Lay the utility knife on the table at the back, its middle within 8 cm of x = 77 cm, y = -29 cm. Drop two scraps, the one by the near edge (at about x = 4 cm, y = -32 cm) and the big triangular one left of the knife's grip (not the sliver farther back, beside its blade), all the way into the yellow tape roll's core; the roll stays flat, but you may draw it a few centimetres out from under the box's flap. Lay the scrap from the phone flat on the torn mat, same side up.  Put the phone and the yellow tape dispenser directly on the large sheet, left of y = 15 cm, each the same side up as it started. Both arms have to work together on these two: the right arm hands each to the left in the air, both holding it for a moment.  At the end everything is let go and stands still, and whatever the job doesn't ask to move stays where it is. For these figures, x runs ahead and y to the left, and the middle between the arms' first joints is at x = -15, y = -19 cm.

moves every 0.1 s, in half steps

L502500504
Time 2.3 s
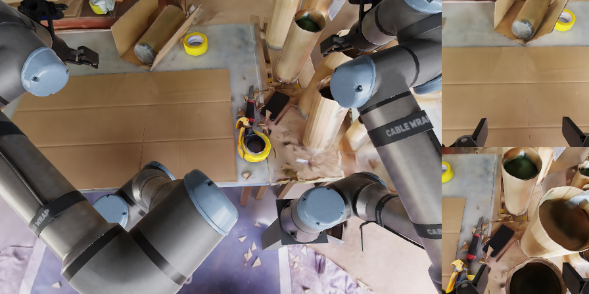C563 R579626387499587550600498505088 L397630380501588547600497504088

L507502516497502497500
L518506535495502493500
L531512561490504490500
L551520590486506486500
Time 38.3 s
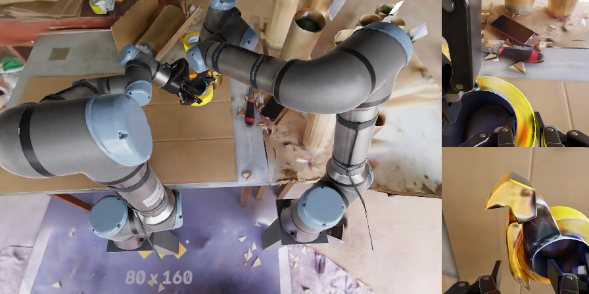C563 R471690428466594496511500401060 L474698404564577507511500401027

R516462503500500500529
R512470502500500500525
R509478502500500500524
R506488502500500500512
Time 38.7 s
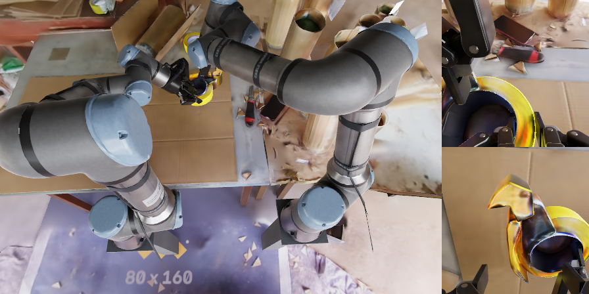C563 R472686428466594496511500401087 L474698404564577507511500401027

R503494503
R503496503
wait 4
L487504507
L445512527500494500490
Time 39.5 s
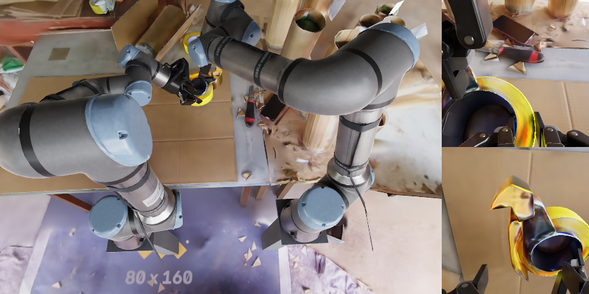C563 R473685429466594496511500401087 L474698404564577507511500401027

L383526552502486501490
L307540576500478503490
L235554586500470503490
L273546568500476503490
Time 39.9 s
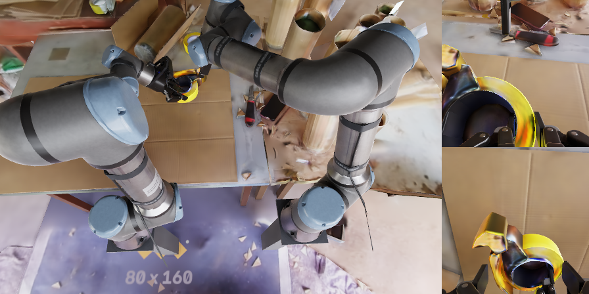C563 R473685429466594496511500401087 L455702412562577512519500402027

L229554559499472502490
L298542537500480500490
L251550525500476500490
L216558507500472500490
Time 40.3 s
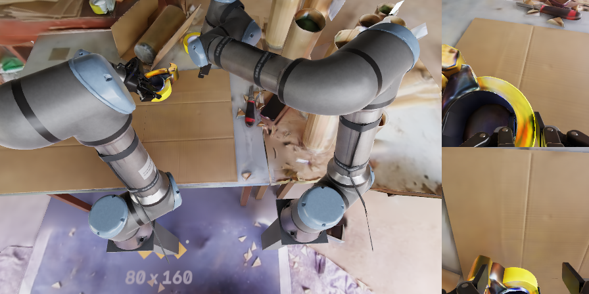C563 R473685429466594496511500401087 L426708417561577518529500404027

L264548499500476500490
L243552480500474500490
L252552464500474497490
L306540466500480497490
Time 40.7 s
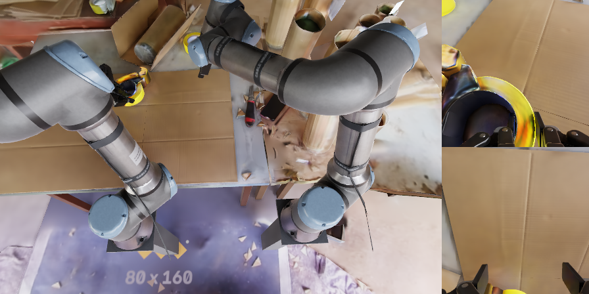C563 R473685429466594496511500401087 L396714416558577525539500408027

L321538461500482497490
L364530465501486498490
L406520473501490498490
L440514482500494500490
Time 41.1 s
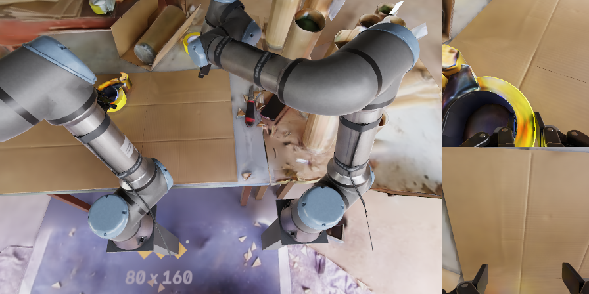C563 R473685429466594496511500401087 L378718412557577529545500411027

L468508489
L484504495
L491502498
L496502499
